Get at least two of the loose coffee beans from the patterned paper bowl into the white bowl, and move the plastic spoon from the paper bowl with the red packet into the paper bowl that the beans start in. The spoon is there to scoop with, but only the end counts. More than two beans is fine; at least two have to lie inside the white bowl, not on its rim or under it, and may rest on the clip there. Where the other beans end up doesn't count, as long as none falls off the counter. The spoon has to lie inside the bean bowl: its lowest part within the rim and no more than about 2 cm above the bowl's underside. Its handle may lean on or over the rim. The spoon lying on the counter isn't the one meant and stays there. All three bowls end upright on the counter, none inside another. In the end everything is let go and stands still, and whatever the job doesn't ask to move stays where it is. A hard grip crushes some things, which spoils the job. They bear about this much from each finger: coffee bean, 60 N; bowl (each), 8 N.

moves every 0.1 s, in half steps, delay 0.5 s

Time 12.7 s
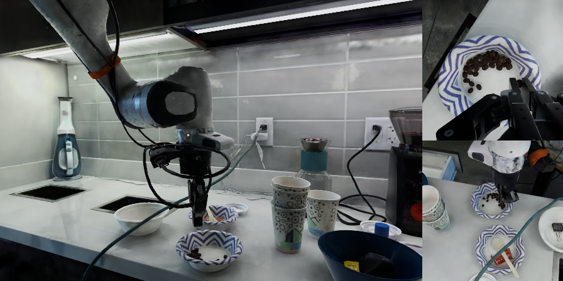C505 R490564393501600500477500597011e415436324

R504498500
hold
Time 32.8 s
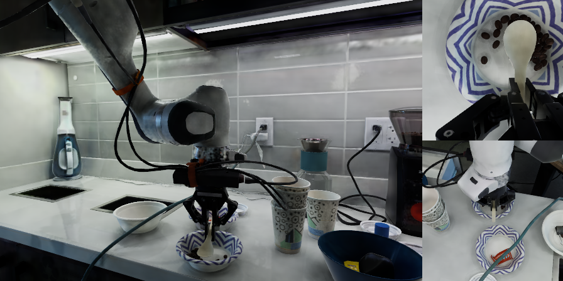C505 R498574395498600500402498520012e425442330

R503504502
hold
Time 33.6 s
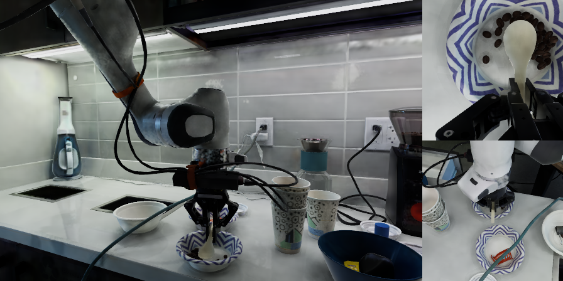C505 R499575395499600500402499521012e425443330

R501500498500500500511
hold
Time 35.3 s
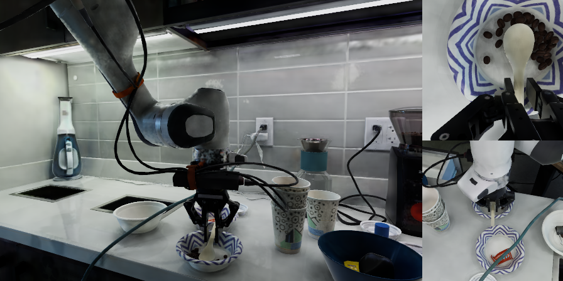C505 R499574395500600500402500521023e425442330

R488462497498498503533
R488484500497498505524
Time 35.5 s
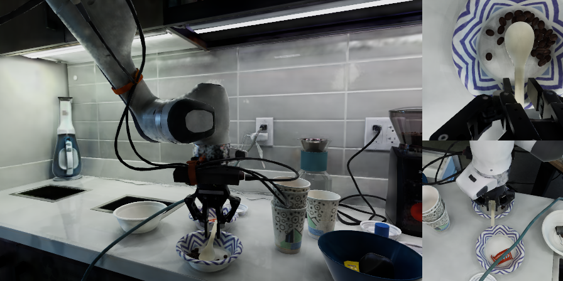C505 R500570395501600501402501522031e423441329

R490492501497498505514
R490492501
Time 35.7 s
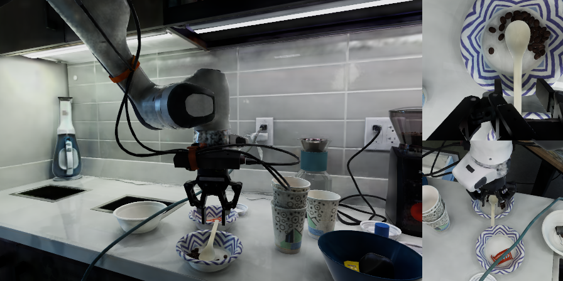C505 R500562395502600501402501522050e420439327

R491492504
R492492505
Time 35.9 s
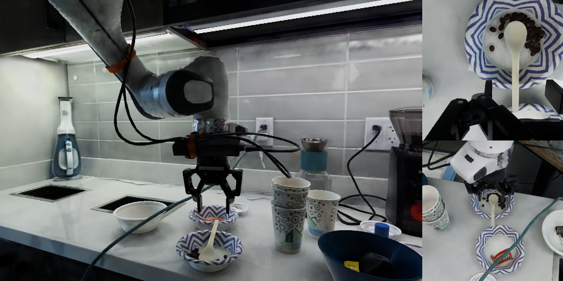C505 R500557395502600501402502522075e418438325

R496492507
R498496503
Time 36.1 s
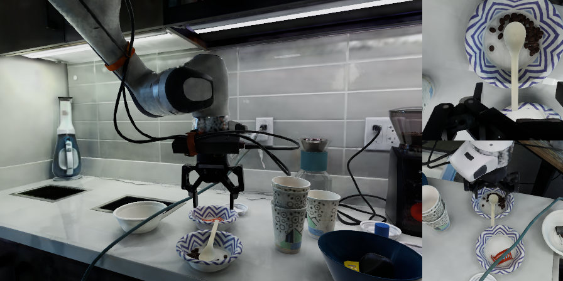C505 R500557395502600501402502522086e418438325

hold
hold
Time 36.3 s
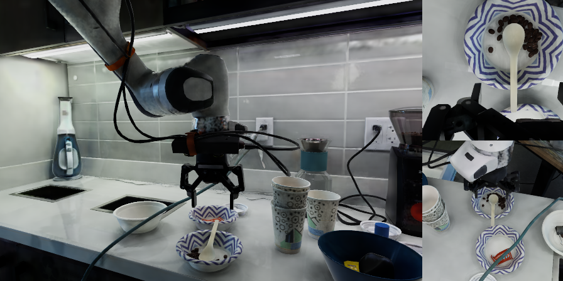C505 R500557394501600500402501522088e418438325

hold
hold
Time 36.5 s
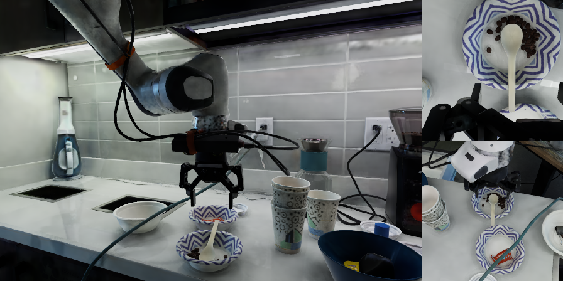C505 R499556395500600500402500521088e418438325

hold
hold
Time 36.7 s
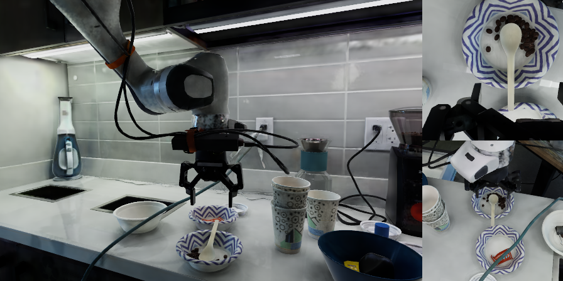C505 R499556395500600500402500521088e418438325

hold
hold
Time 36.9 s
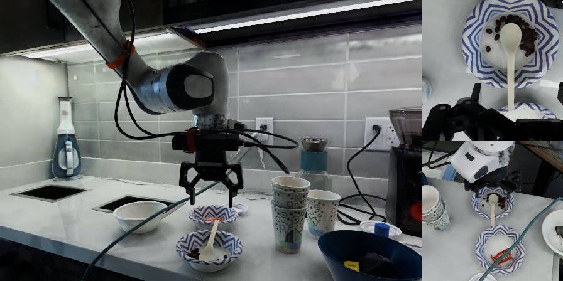C505 R499556395500600499402500521088e418438325

hold
hold
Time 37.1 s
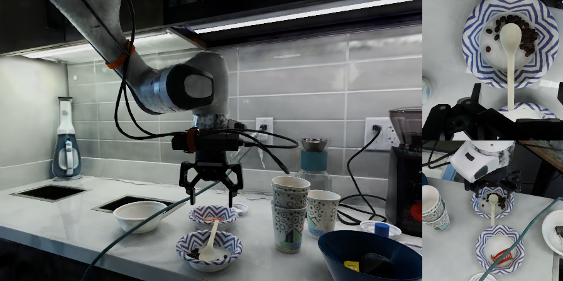C505 R499556395500600499402500521088e418438325

hold
hold
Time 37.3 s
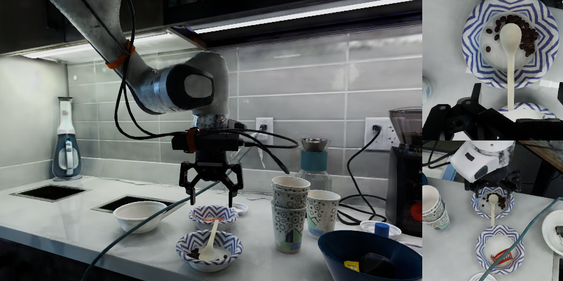C505 R499556395500600499402500521088e418438325

hold
hold
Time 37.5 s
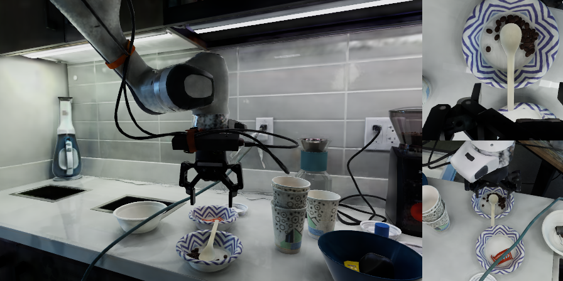C505 R499556395500600499402500521088e418438325

done
